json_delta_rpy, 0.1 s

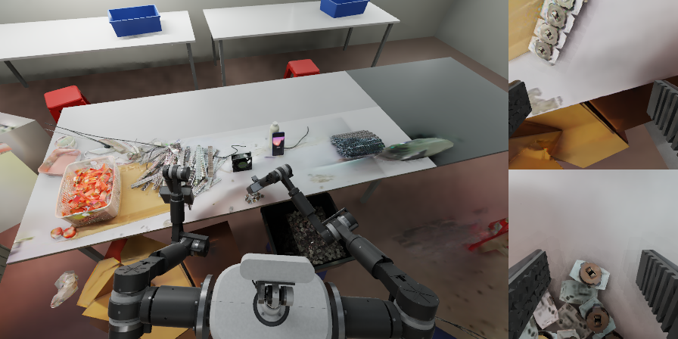R 662 67 37, 39 31 -87, 62 -79 0, 57. L 485 429 86, -2 -1 -100, -1 -100 1, 80. Camera -119 50 1163, 63 2 -78, 5 -100 2

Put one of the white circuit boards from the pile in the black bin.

{"right": {"position": {"x": 0.4, "y": 0.9, "z": -0.4}, "rotation": {"roll": 0.1, "pitch": -0.1, "yaw": -2.0}, "grip": 0.64}}
